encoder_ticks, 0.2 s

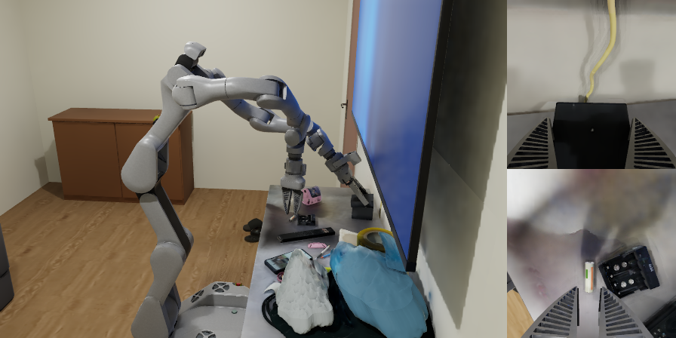R joints 50 -11 -128 -90 110 -58 -7, 429 -58 45, -2 -7 -100, 92 -38 0, 29. L joints 7 18 47 -72 -73 44 39, 751 41 82, 65 -15 -74, -14 -99 8, 110. Base. Camera 457 -1830 887, -10 93 -34, 99 11 0
2611,1918,595,1023,3296,1383,1967,29,2124,2252,2580,1228,1220,2543,2486,110,0,0,2048

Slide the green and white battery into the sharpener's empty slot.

2612,1919,593,1021,3296,1388,1967,28,2119,2244,2583,1241,1223,2542,2487,105,0,0,2048
